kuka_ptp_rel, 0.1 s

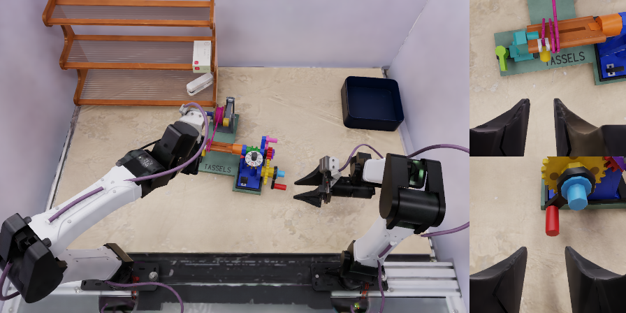R joints -11 99 37 -39 -81 -100, 236 -183 62, 15 98 -16, 99 -15 -2, 40. L joints -41 71 56 -30 -18 -16, 279 116 176, 70 -22 -68, -31 -95 -1, 27. Camera -154 12 966, 48 -1 -88, 0 -100 1

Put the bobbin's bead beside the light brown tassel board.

END
